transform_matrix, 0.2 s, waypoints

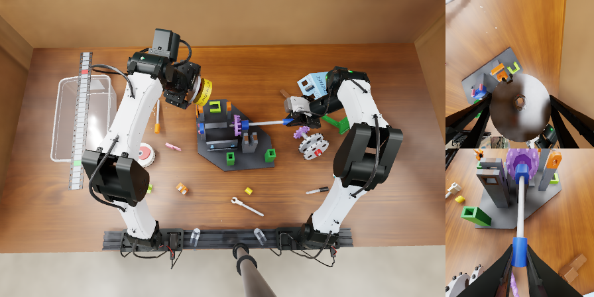R 374 -208 104, -6 64 -77, 100 7 -1, 20. L 445 111 205, 31 -32 -89, 83 -36 42, 85. Camera 29 18 894, 30 0 -95, -1 -100 -1
right matrix: -0.047 0.997 -0.056 0.374 0.764 0.072 0.641 -0.208 0.643 -0.013 -0.765 0.104; gripper: 0.020
left matrix: 0.461 0.832 0.310 0.445 0.873 -0.363 -0.324 0.111 -0.157 0.420 -0.894 0.205; gripper: 0.085

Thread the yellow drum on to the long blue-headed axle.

right matrix: -0.043 0.997 -0.058 0.374 0.762 0.070 0.644 -0.208 0.646 -0.017 -0.763 0.103; gripper: 0.015
left matrix: 0.272 0.928 0.255 0.392 0.803 -0.073 -0.591 0.068 -0.530 0.366 -0.765 0.196; gripper: 0.044
